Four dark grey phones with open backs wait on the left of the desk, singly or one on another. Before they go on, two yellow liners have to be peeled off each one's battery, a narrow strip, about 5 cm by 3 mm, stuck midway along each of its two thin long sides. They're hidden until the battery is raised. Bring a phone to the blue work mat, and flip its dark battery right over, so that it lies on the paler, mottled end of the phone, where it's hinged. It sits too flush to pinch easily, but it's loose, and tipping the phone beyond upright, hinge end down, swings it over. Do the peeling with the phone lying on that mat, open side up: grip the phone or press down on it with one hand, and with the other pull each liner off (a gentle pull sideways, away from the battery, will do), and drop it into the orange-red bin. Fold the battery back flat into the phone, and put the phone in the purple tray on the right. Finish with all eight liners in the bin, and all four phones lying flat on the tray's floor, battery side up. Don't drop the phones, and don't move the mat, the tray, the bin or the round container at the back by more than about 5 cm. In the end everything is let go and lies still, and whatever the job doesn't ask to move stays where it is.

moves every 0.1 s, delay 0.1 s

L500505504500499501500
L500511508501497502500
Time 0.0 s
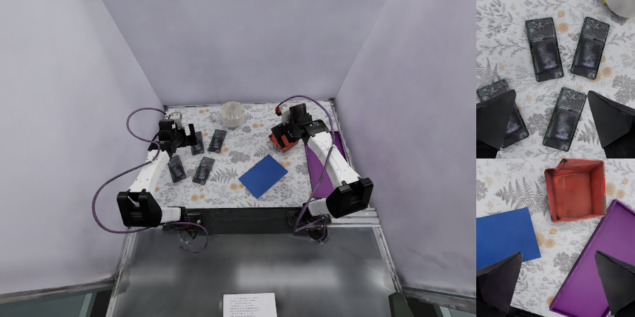C561 R546687382483579559586483547093 L421693389505563577599490503093

L501527520502493504500
L501540531503489506500
L499548540505485508500
L496548545508483509500
L494537540511485507500
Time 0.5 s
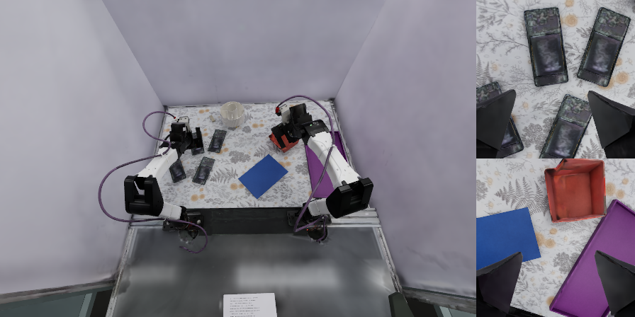C561 R546687382483579559586483547093 L423710394496568573600497509093

L494526534512487505500
L494511524512491503500
L495502519511493501500
L497496513509496500500
L498495510507497500500
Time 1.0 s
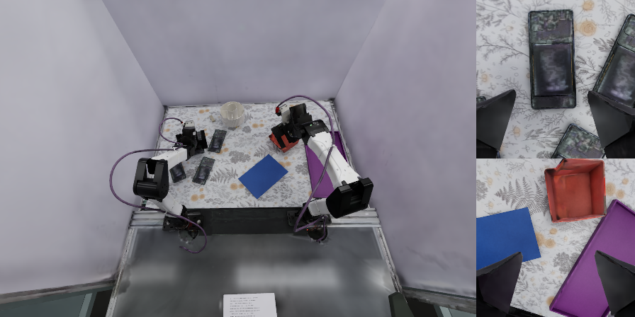C561 R546687382483579559586483547093 L422723402484563576598502519093

L499495508505497500500
L498496506504497500500
L499498505503498500500
L499498504503498500500
L499498503
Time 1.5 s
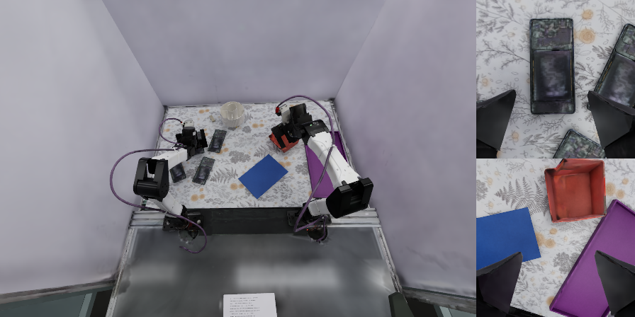C561 R546687382483579559586483547093 L421722403483561578598501520093

L500499502
hold
hold
hold
hold
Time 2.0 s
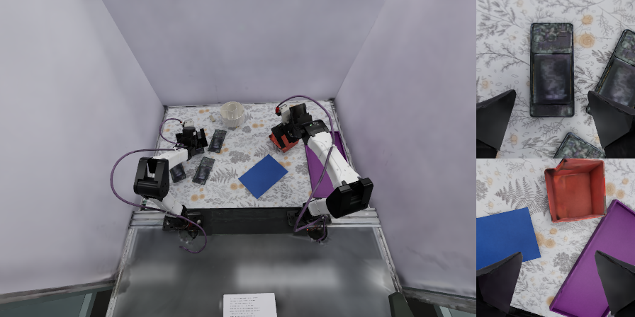C561 R546687382483579559586483547093 L421722404482559579598501522093

hold
L500503499
L500505499
L500511499
L500516499
L501521499
L501522500
L501518502
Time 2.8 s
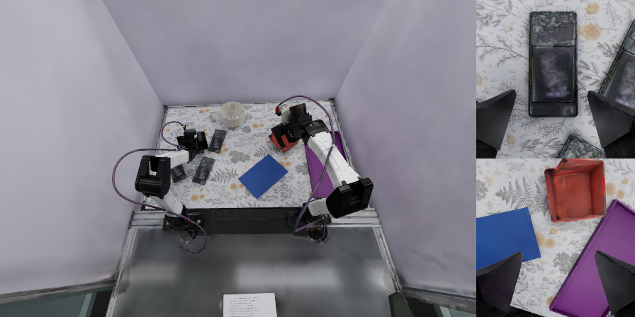C561 R546687382483579559586483547093 L421728402482561577598502522093

L501514504
L501507505503500500500
L501504505503500500500
L500500505
L500499504
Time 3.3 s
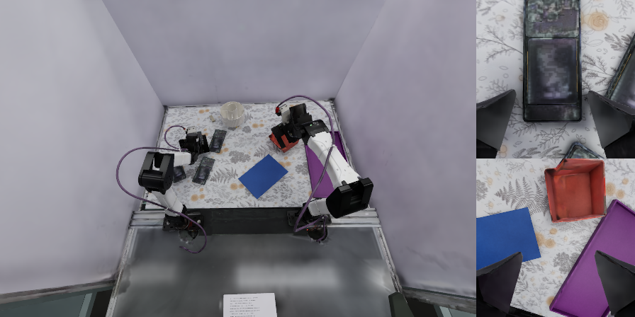C561 R546687382483579559586483547093 L421734403482561577598502522093

L500499502
hold
hold
hold
hold
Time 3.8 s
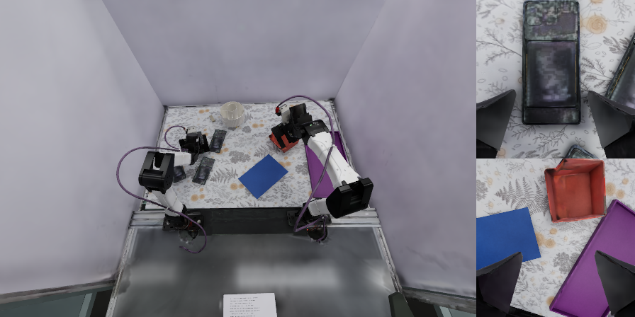C561 R546687382483579559586483547093 L421734403482559578598501522093

L500500500500500500463
L500500500500500500463
L500500500500500500473
L500500500500500500481
L500500500500500500481
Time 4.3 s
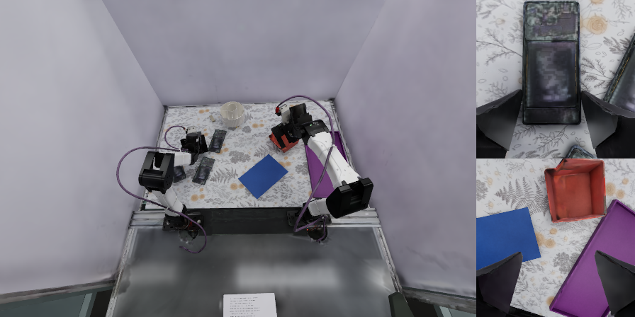C561 R546687382483579559586483547093 L421734403482559578598501522076

L500500500500500500481
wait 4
L500498500
L500496500
L500489500
L500482500
L500472499499501501490
L500463498499502503490
L501453497497505510490
L503445499497509516490
L504440497496513525490
L503438494494517532490
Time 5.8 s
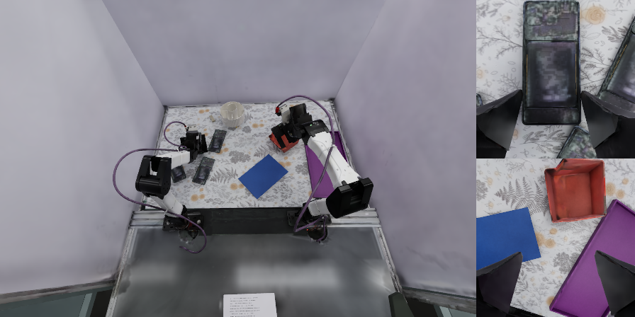C561 R546687382483579559586483547093 L422728400481564574598511516076

L501443488492518537490
L500447485491519541490
L499450483490519542490
L499451483490519543490
L500451484491519543490
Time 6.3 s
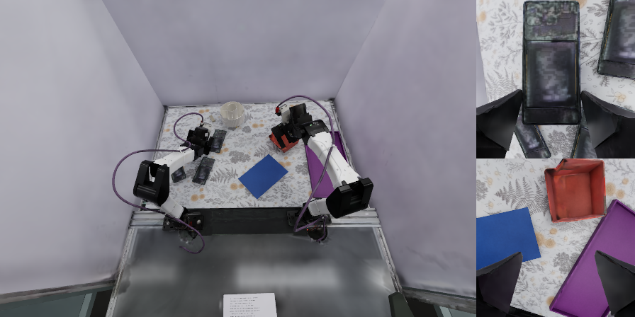C561 R546687382483579559586483547093 L427716394474565571586550487076

L501451484491518543490
L502452483492518543490
L503452483492518542490
L504454482492518542490
L505456482492517542490
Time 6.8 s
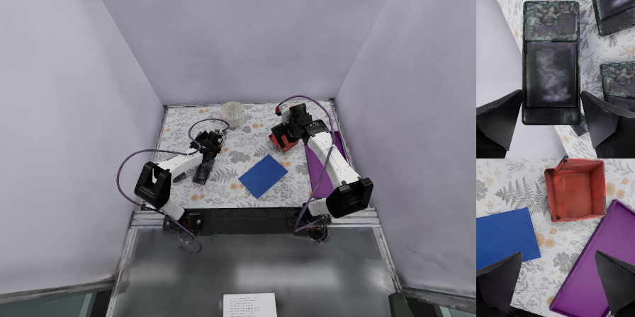C561 R546687382483579559586483547093 L433710387464561571546577456076

L507458481492517543490
L508461481492517543490
L509464480492517544490
L509469479491517545490
L508474480492515543490
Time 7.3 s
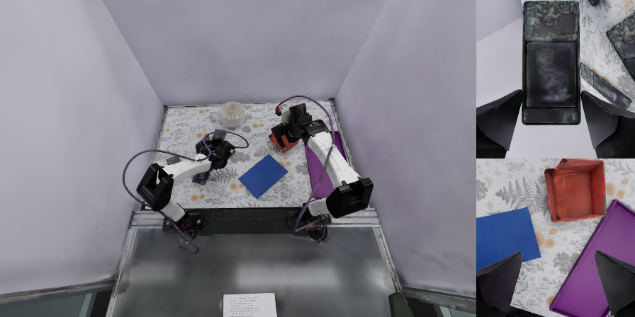C561 R546687382483579559586483547093 L441703379459552575494580441076

L505479480492513541490
L500484485493508534490
L496486488495505528490
L494486492498501519490
L495484494500499511490
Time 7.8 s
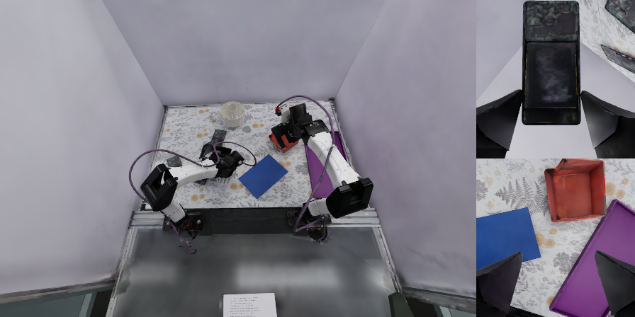C561 R546687382483579559586483547093 L447701374457545578459567438076

L502484491500497500490
L510483489500495490490
L523481485500492477490
L530483481499490467490
L535490477497488461490
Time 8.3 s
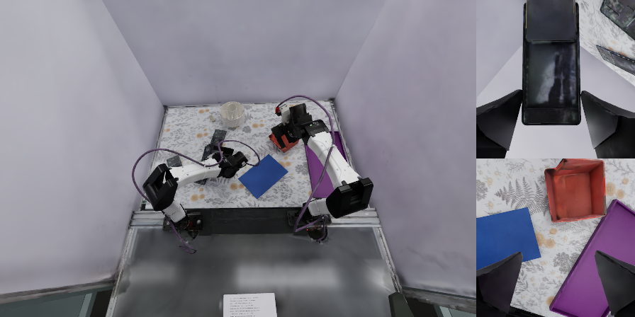C561 R546687382483579559586483547093 L452698371460551576467570436076

L535496474495488459490
L536500473494487458490
L539502473494487458490
L543502474495487456490
L547502476496487454490
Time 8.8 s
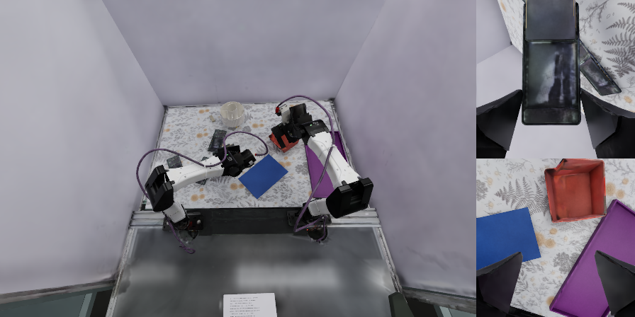C561 R546687382483579559586483547093 L468700362483571569515571431076

L552502478497487452490
L557500480498487450490
L560502480498487448490
L561505479498487448490
L565509480498487448490
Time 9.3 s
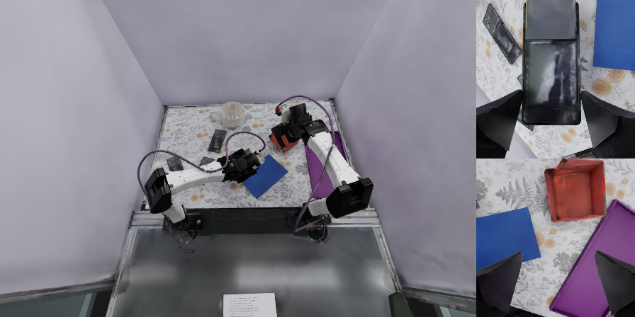C561 R546687382483579559586483547093 L484707354509576564552552432076

L570509482498487447490
L568509486499488450490
L564510491499489453490
L551512497500491463490
L540515501501494472490
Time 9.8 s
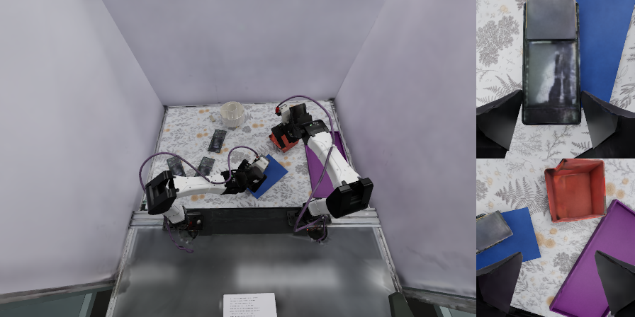C561 R546687382483579559586483547093 L502719346535568564577518439076

L528510503501496480490
L522504504502497484490
L519495505502498487490
L516490504503499489490
L514488504502500492490
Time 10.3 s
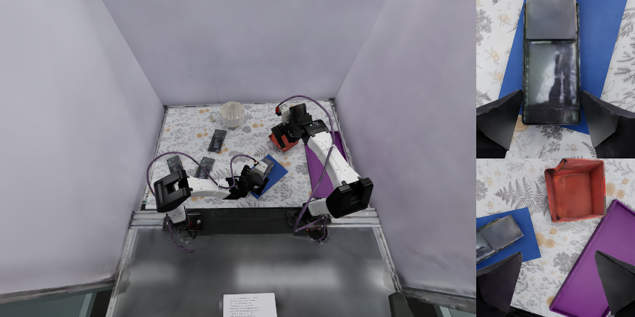C561 R546687382483579559586483547093 L507728345541563566582506443076

L511488503502500493490
L510489503502500494490
L509489503502500495490
L508490502501500495490
L507491502501500496490
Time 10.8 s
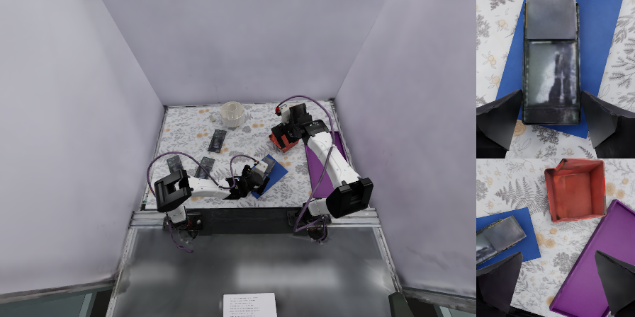C561 R546687382483579559586483547093 L508727346543561566582504443076

L506492501501500496490
L505493501
L504494501
L502495500
L501496500
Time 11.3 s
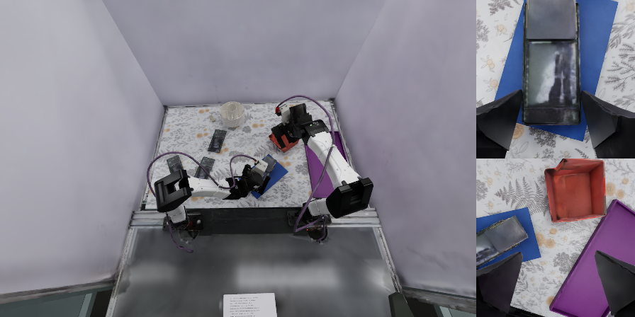C561 R546687382483579559586483547093 L510726346545560567582502443076

L501496500
L501496500
L501496500
L501497500
L501497500
L501497500
L501497500
L501497500
L501497500
L500498501
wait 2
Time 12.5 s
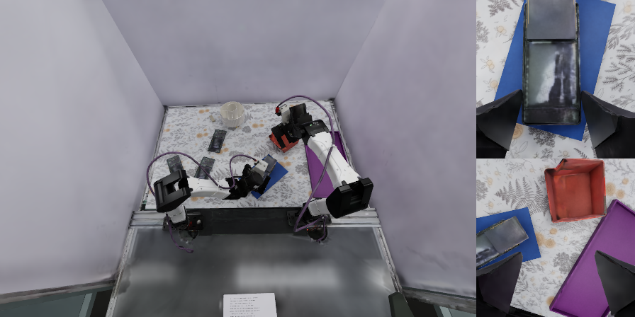C561 R546687382483579559586483547093 L510726346545559567582502443076

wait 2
R499506497498498499471 L500501501
R497512494496496498471 L500503500
R494530484489490494480 L500507501
R491546476483484491500 L500512500
R486565466476477488500 L500517500
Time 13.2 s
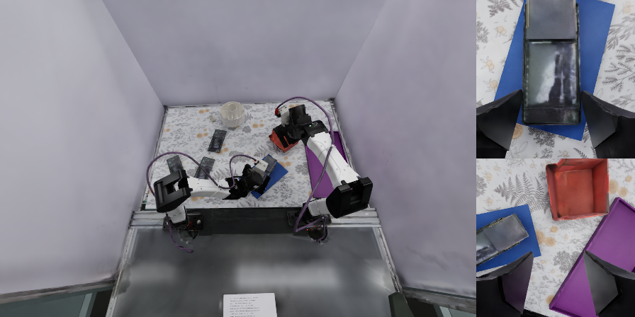C561 R545692379483582554584483552064 L510725346546559567582501443076

R484576459471473485500 L499523500
R484575457472473486500 L495529499499500503490
R485570459474474487500 L492535497498500505490
R488556467481480491500 L489535496498500506490
R490545475487485494500 L489532495497500506490
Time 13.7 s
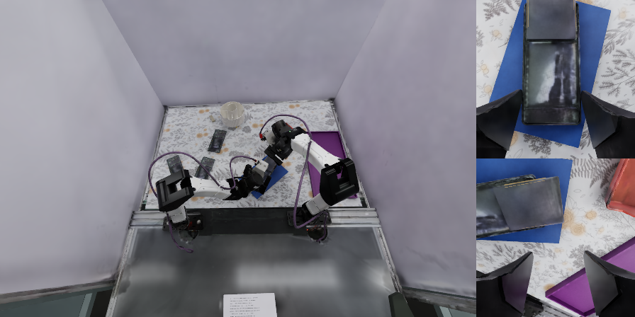C561 R539717367486597521565492576064 L512727346547557567582499443076

R491532486494491497500 L490528495497500505490
R490523495498495499500 L490526495497500505490
R491515500499497500500 L490525495498500505490
R493511502 L490525495498500505490
R496508500 L490524496498499505490
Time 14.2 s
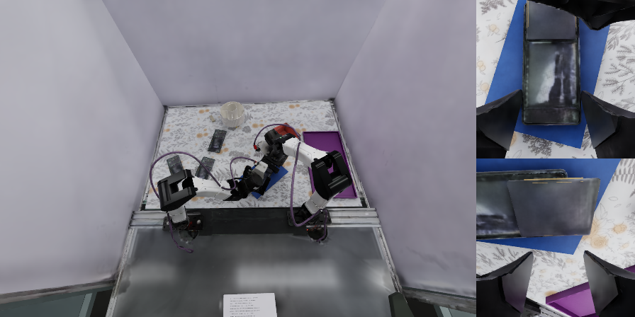C561 R536728363489598513557496582064 L511729346547558567582499443076

R497505498 L491523496498499505490
R498504497 L491522496498500505490
R499503496 L491522496498500505490
R499503496 L491519496498500505490
R500503496 L494513497499500504490
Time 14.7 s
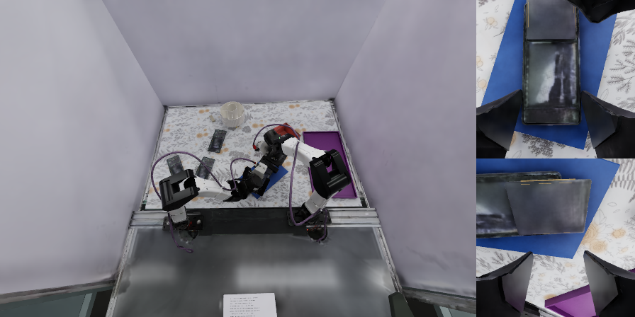C561 R536729363488598514557495582064 L510733346546559567582500443076

R500503496 L495508498499500503490
R500502497 L495508498499500503490
R500501497 L495507498499500503490
R500500497 L495507498498500503490
R500500498 L495506498498500503490
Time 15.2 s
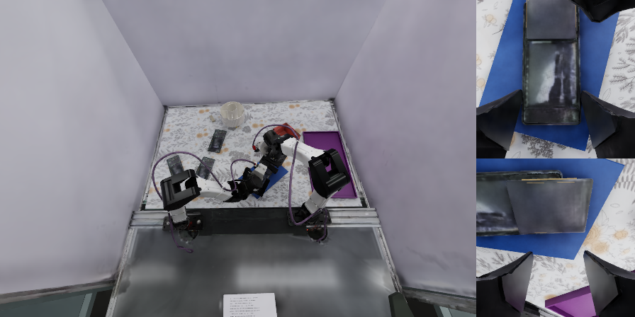C561 R535730363489599512556496583064 L510733346546559567582501443076

L495506498498500503490
L495506498499500503490
L495506498499500503490
L495506498499500503490
L495506498499500503490
L496506498499500503490
L496506498
L496506498
L496505498
L496505499
L497504499
L497504499
L497504499
L497504499
L497504499
L497504499
L497504499
L497504499
L497504499
L497504499
R500501499 L497504499
R500502499 L497504499
R500506497 L497504499
R499510496 L497504499
R498513495 L497504499
R496514498 L497504499
R495512502 L497504499
R495510504 L497504499
R497506503 L497504499
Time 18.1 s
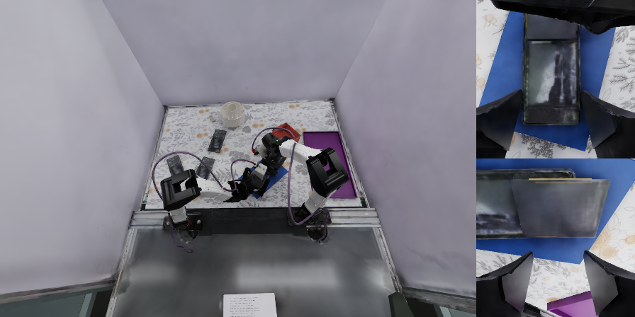C561 R535733361489599510555497583064 L510733345546559567582501443076

R498504502 L497504499
R499503502 L497504499
R499503501 L497504499
R499503501 L497504499
R500502500 L497504499
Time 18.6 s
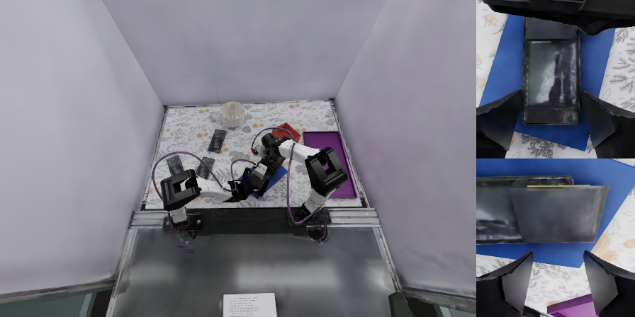C561 R534734362489599511556497583064 L510733345546559567582501443076

L497504499
L497504499
L497504499
L497504499
L497504499
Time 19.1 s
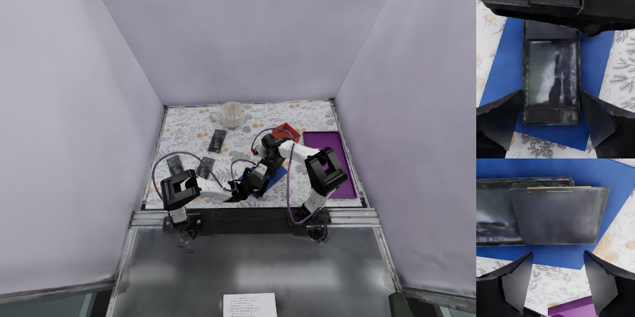C561 R534735362488599511556497583064 L510733345546559567582501443076

L497504499
L497504499
L497504499
L497504499
R499500501 L497504499
R498500501 L497504499
R497500503 L497504499
R494500505 L497504499
R493500507 L497504499
R491499509 L497504499
R491496511 L497504499
R491494511503501502500 L497504499
R493494509503501502500 L497504499
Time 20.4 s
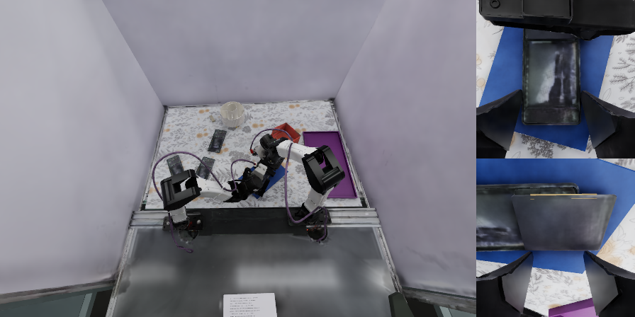C561 R533736361489599510556498583064 L510733345545559567582501443076

R494494509502501502500 L497504499
R494494509 L497504499
R494494509 L497504499
R495495508 L497504499
R497497505 L497504499
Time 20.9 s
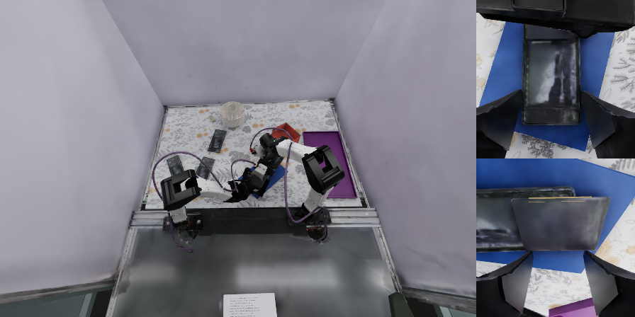C561 R532735363489599511557497582064 L510733346545558567583501444076

R499500502 L498503499
L498503498
L498503498
L498503499
L498503499
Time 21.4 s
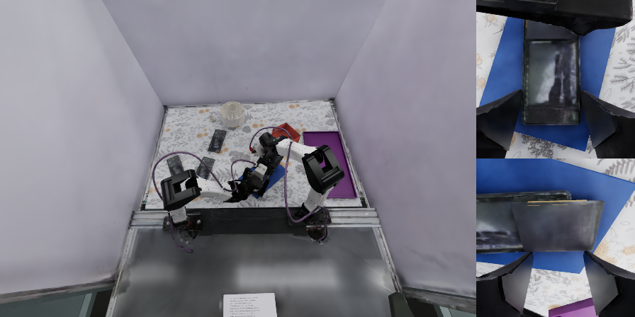C561 R531735364488599511557497582064 L510733346545558567583501444076

L498503499
L498503498
R499500501501500500494 L498503499
R499500502501500500494 L498503499
R499501501501500500489 L498503499
R498501501501500500492 L498503499
R498501502501500500495 L498503499
R498501501 L498503499
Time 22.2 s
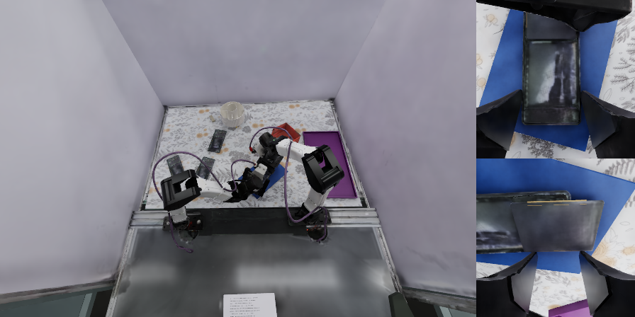C561 R531735364489599511557497582053 L510733346545558568583501444076

R498501501500500500494 L498503498
R498501501500500500494 L498503498
R498501502500500500495 L498503498
R499501502501500501506 L498503499
R499501502 L498503499
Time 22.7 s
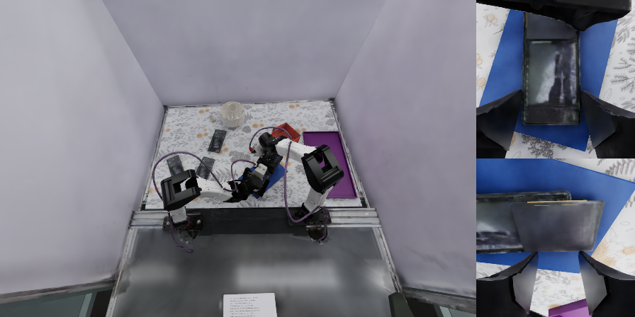C561 R531735364489599511557497582052 L510733346545558568583501444076

R499500502 L498503499
R499500502501500501504 L498503498
R499501502 L498503498
R499501502 L498503498
R499501501 L498503499
R499501501 L498503499
R499501501 L498503499
L498503498
R499500501501501501500 L498503498
R500501500501502501500 L498503498
R504501499501507501500 L498503499
R507501497501512501500 L498503498
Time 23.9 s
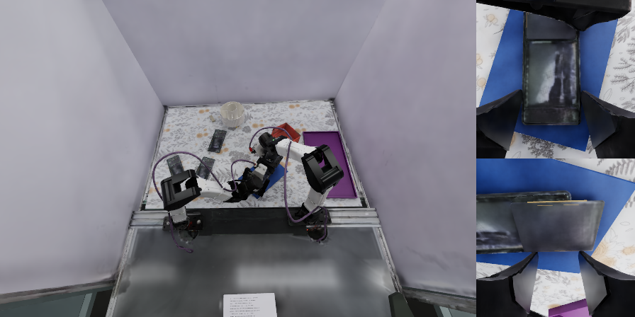C561 R531735364489599511557497582052 L510734346545558568583501444076

R512501494500517501500 L498503498
R516501491499521500500 L498503498
R520501488499520500500 L498503499
R524501485498518499500 L498503499
R524501484497512498507 L498503498
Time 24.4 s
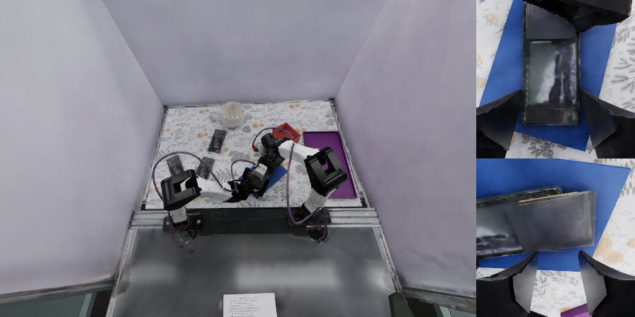C561 R532735363487598516568497573052 L510734346545558568583501444076

R524501483495508496500 L498503498
R523501483494505494500 L498503498
R523501483494503493500 L498503498
R523501483494503492500 L498503498
R523501483494503492500 L498503498
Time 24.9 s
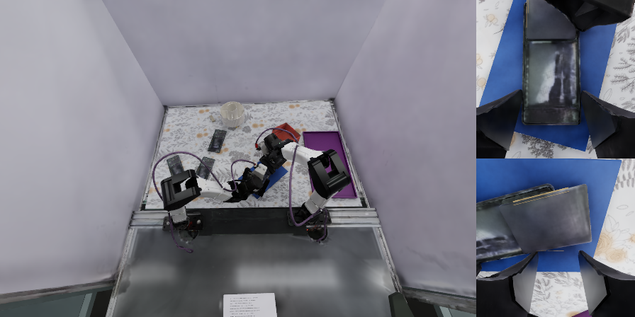C561 R533735363484597519573498569052 L510734346545558568583501444076

R523501483493503492500 L498503498
R523501483493503492500 L498503498
R522501484493502492500 L498503498
R518501485494501493500 L498503499
R508499487495499496500 L498503499
R502498489496498499500 L498503498
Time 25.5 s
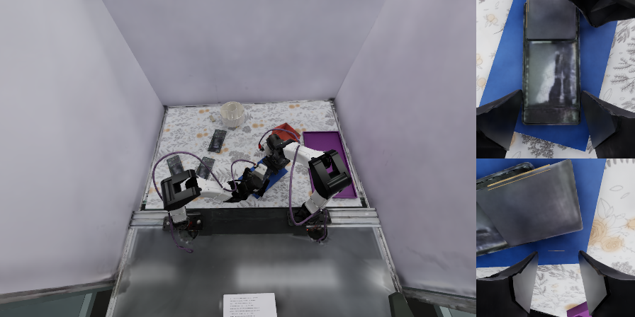C561 R538736362491598518575495566052 L510734346545558568583501444076

R499497492497498500500 L498503498
R497498495 L498503498
R496498497 L498503499
R496499500 L498503498
R496499501 L498503498
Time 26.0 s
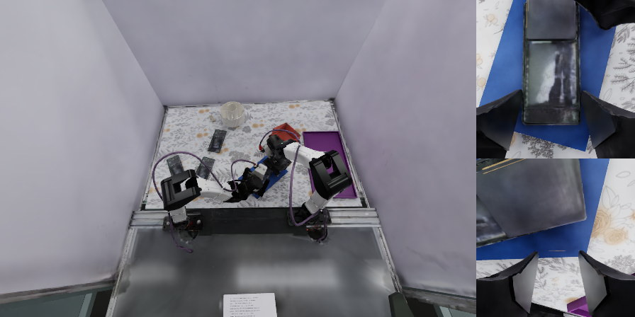C561 R540735359493599514575496566052 L510734346545558568583501444076

R496499502 L498503498
R497499502 L498503498
R497499502 L498503498
R497499502 L498503498
R498499502 L498503498
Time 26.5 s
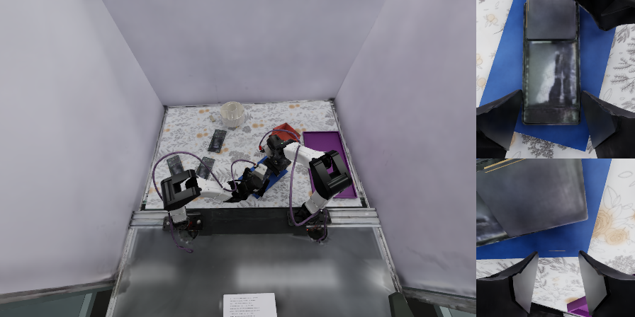C561 R540735359492599514575496566052 L510734346545558568583501444076

R498499502 L498503498
R499499501 L498503498
L498503499
L498503499
L498503498
L498503498
R500496502 L498503498
R500493502 L498503499
R502482505 L498503498
R503473507 L498503498
R507463516500503500500 L498503498
R510459523499505500500 L498503498
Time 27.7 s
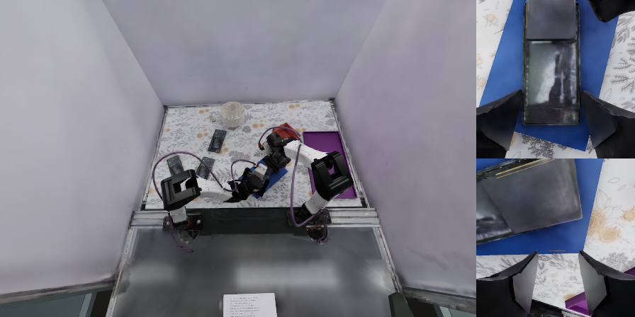C561 R538730361491598516574496567052 L510734346545558568583501444076

R517458538498509500500 L498503498
R521461547496512500500 L498503498
R524473555493514500500 L498503498
R524482558492515500500 L498503498
R524494561492516500500 L498503499
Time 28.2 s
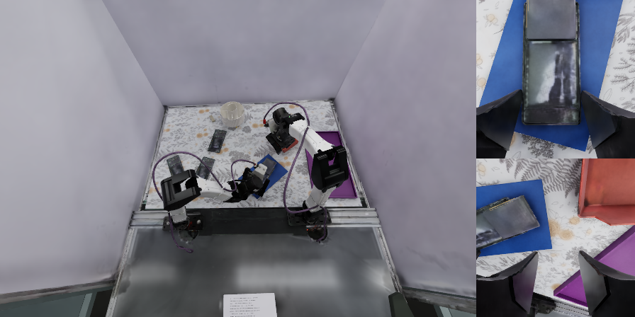C561 R542711383490597523582495557052 L510734346545558568583501444076

R524503563492516501500 L498503499
R522514555492515501500 L498503499
R520521548492515502500 L498503498
R516526530493512501500 L498503498
R511527519494509501500 L498503498
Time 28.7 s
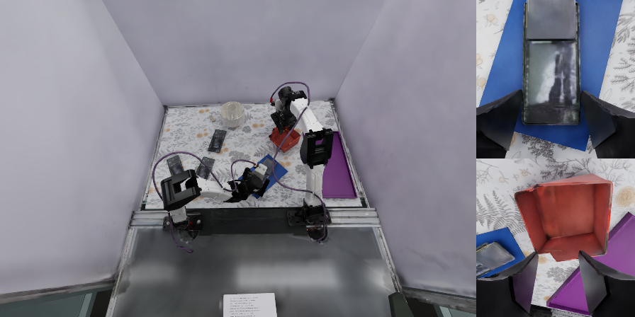C561 R549711410492597523590498544052 L510734346545558568583501444076

R509525508494507501500 L499503498
R507521507496505501500 L498503498
R507517506497505501500 L498503498
R508514504498505501500 L498503498
R507511504498505501500 L498503498
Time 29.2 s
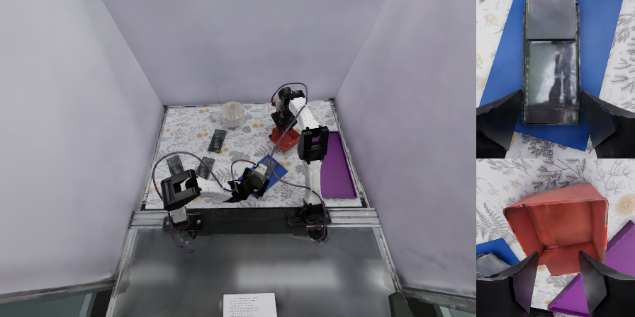C561 R550716413492598519591500541052 L510734346545558568583501444076

R507510504499505501500 L498503498
R507510503499505500500 L498503498
R507510503499505500500 L498503498
R507510503498504500500 L498503498
R505510501498503500500 L498503498
R502507500 L498503498
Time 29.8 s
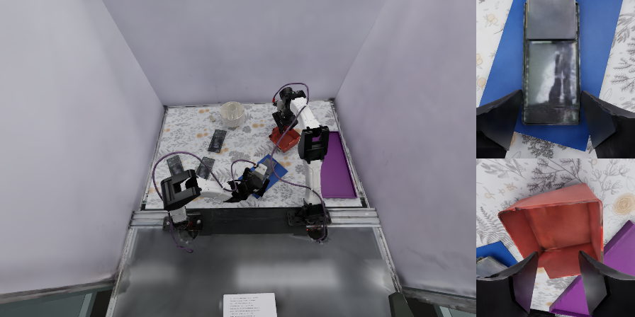C561 R551718414492598518593500538052 L510734346545558568583501444076

L498503498
R498497500 L498503498
R499497499 L498503498
R499497499 L498503498
R499497499 L498503498
R499497499 L498503498
R499497499 L498503499
R499498499 L498503498
R499497499 L498503498
R499498499 L498503498
R499498499500499500514 L498503499
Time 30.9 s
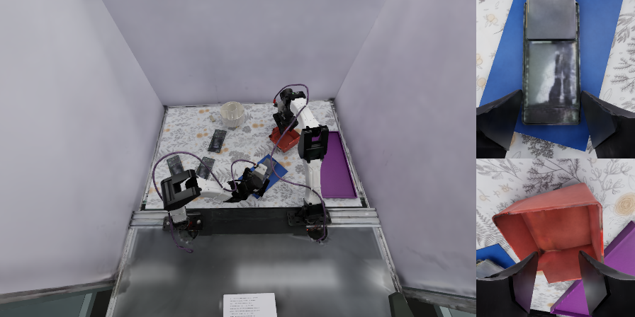C561 R552719414492598517593501537052 L510734346545558568583501444076

R500498500500499500512 L498503499
R500498500500499500509 L498503498
R500498500 L498503498
R500498499 L498503498
R500498500 L498503498
